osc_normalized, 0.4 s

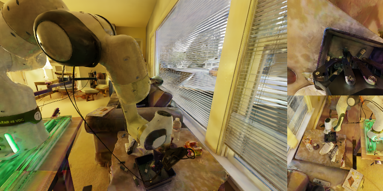R 558 -72 33, 0 3 -100, -92 -39 -1, 10. Camera 357 -489 587, 24 93 -28, 97 -25 2

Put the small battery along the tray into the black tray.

[0.004, -0.002, -0.002, 0.004, -0.005, 0.000, 1.00]
